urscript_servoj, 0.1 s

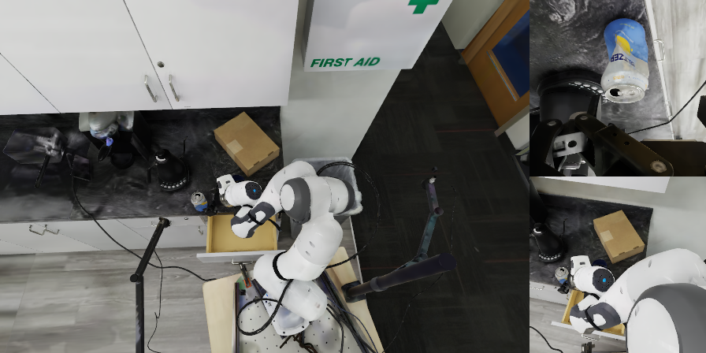R joints -51 32 55 -153 -45 198 -20, 456 231 158, 33 58 -75, -86 50 1, 88. Camera -60 96 1356, 43 -11 -90, -25 -97 0
servoj([-0.8951, 0.5646, 0.9544, -2.6760, -0.7809, 3.4499, -0.3507])
rq_move(0)

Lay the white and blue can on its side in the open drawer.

servoj([-0.9077, 0.6166, 0.9476, -2.6406, -0.8034, 3.4743, -0.3801])
